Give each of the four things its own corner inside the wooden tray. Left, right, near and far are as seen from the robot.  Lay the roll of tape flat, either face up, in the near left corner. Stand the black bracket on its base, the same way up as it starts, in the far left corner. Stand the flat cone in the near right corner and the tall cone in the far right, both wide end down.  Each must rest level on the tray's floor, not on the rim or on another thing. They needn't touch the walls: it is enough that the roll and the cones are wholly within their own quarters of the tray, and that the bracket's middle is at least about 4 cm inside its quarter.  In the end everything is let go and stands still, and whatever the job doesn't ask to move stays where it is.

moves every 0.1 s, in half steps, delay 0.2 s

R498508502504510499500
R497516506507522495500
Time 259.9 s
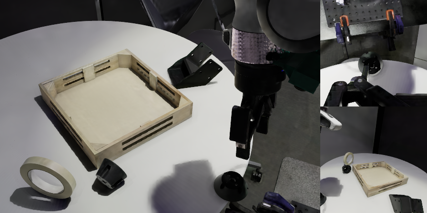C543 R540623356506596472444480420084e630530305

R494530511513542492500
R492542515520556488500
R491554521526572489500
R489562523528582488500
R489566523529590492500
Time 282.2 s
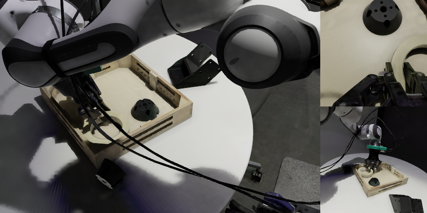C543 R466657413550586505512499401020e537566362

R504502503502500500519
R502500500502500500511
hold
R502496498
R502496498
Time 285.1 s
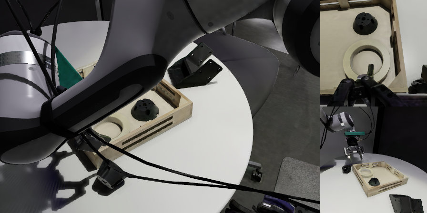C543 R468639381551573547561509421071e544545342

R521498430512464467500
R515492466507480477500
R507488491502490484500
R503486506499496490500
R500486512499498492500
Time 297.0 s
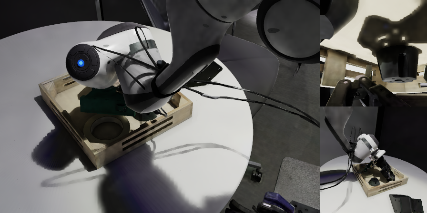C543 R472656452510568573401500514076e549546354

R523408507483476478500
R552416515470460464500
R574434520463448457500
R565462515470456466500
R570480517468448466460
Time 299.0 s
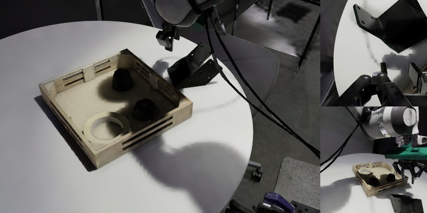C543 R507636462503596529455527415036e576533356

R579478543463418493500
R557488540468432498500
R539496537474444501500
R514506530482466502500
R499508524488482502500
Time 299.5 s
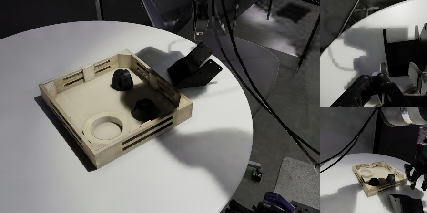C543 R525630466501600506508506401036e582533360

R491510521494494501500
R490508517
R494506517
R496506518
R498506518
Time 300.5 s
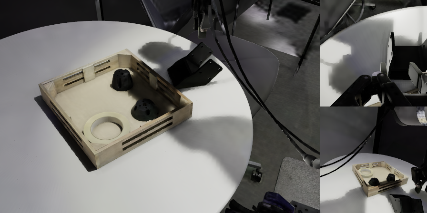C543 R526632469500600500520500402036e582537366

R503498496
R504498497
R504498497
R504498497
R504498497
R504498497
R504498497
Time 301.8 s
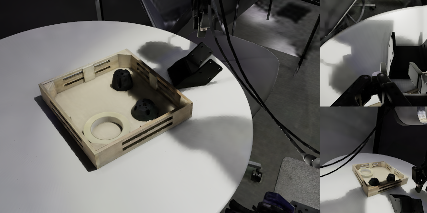C543 R526631470500600500519500402036e582537366

hold
hold
hold
hold
hold
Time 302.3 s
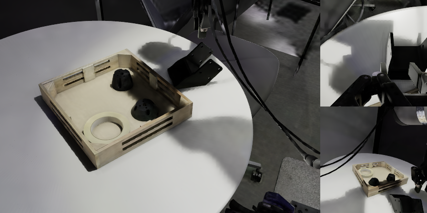C543 R526631469501600500519500402036e582537366

R498518502
R498536502
R496558503500498502500
R495576507
R494576511
R494574513
R494560515
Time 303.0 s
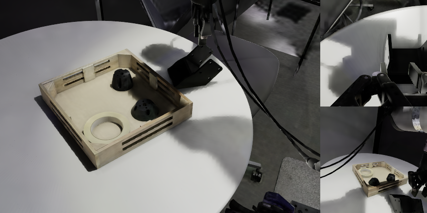C543 R527638467501600499520499402036e582537367

R492548515
R492532515
R492520515
R492514515
R492512517
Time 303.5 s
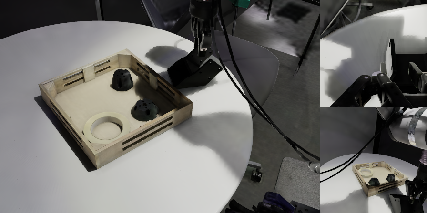C543 R527646467500600498520498402036e581539369

R492512513
R492510511
R493504507502498500464
R493500507500498500464
R495496505500498500467
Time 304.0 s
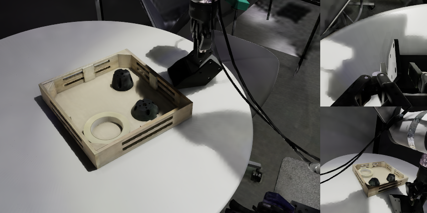C543 R527648468500600499520499402034e581540370

R499496504500500500477
R502496502500500500486
R502498498498500500494
R502498498498500500494
R501498496498500500494
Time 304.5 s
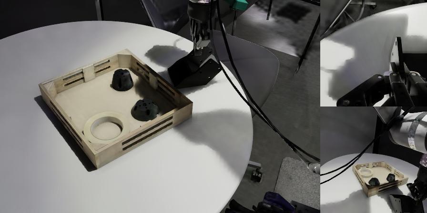C543 R526648469500600500520500402006e581540370

R501498496
R501498496
R501498496
hold
hold
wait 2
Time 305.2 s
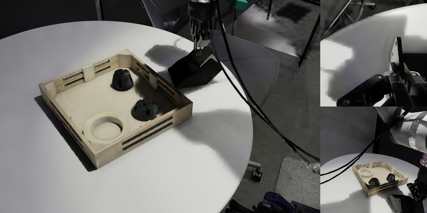C543 R526648469500600500520500402006e581540370

hold
R498476500
R498454500500502500494
R498412498500514500494
R499376496500526500494
R473368474502546500494
R447372457502562500494
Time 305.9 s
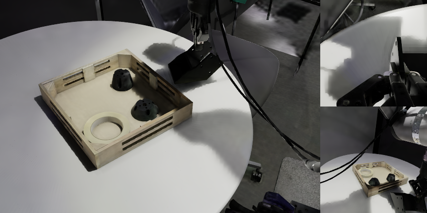C543 R526642470501600499518499402006e580539369

R408420431502568500494
R380466416500568500494
R365496408500568502494
R363508405500566502494
R365508409500568502494
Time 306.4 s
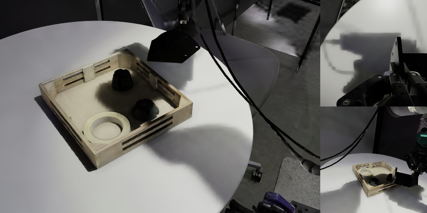C543 R511624462500600500484500401006e577536363

R366508414500568500494
R366512418500568500494
R363516423500568500494
R368538430500566500494
R371558435500564500494
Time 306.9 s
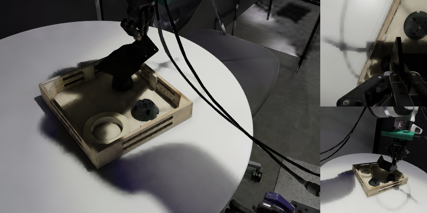C543 R484625443500600500447500415006e568537359

R399580456500552498494
R423592476502540498494
R452588500504526501494
R472578514506516501494
R485560520506510503494
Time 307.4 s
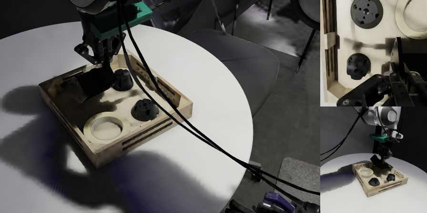C543 R464636428501600497424499435006e558543360

R491544519506508503494
R492526515506506503494
R494512513506506501494
R494506511506506501494
R494502511506504501494
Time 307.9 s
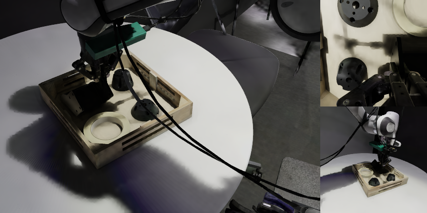C543 R461646429501600497421499438006e554547362

R497502510506504501494
R497504510506504501494
R497504508504504501494
R497504506
R500502502502502500522
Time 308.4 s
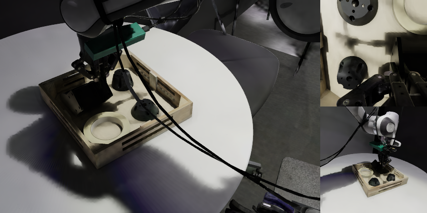C543 R461646430501600499420500439006e554547362

R500502502502500500522
R500500500500500500521
R502500498500500500511
hold
hold
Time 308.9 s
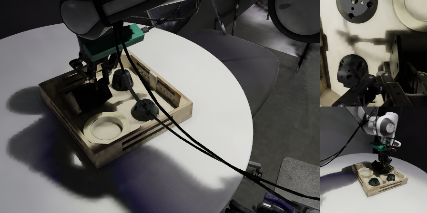C543 R460647431500600500420500440027e554548362

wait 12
R502480498
R502460498
R502426498
R504396497
R518378484
R530372474
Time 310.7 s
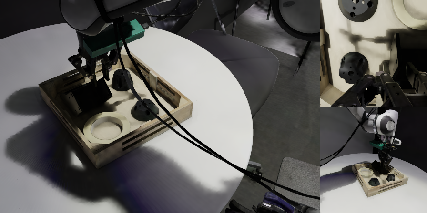C543 R460644431500600501420500440028e554547361

R535392466
R535412464494498499500
R528450471494498499500
R521478479492498499500
R516496484492498499500
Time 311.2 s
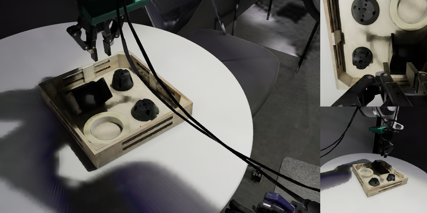C543 R464622429499600503419501441028e560539356

R512504487492496499500
R510502489492496499500
R507498491494496499500
R507496493494496499500
R504496497
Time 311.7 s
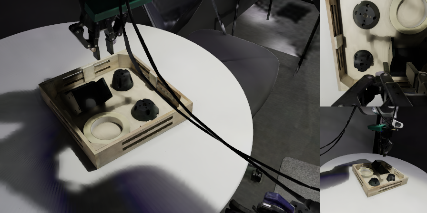C543 R466621427500600502419501441028e561538354

R502496498
R500496500
R496496499
R496498499
R496498499
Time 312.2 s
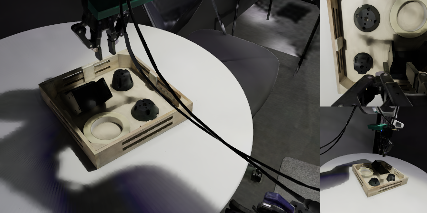C543 R467621426500600499420500440028e561538354

R496500501
R496500501
hold
hold
hold
hold
R498502502
hold
R498502502
R498502502
R498504502
R498504502
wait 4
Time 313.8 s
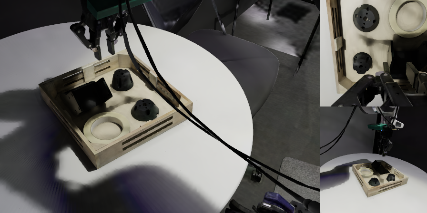C543 R466620426500600499420500440028e561538354

hold
hold
hold
hold
hold
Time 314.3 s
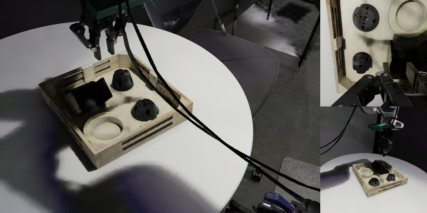C543 R466620426500600499420499440028e561538355

hold
hold
hold
hold
hold
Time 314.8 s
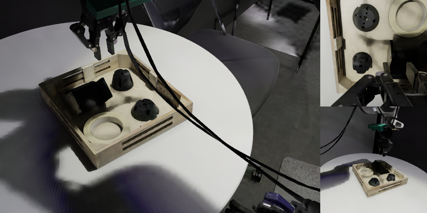C543 R466620426500600499420499440028e561538355

hold
hold
hold
hold
hold
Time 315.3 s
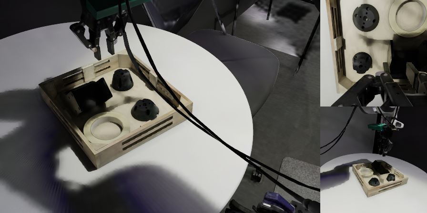C543 R466620426500600499420499440028e561538355

done
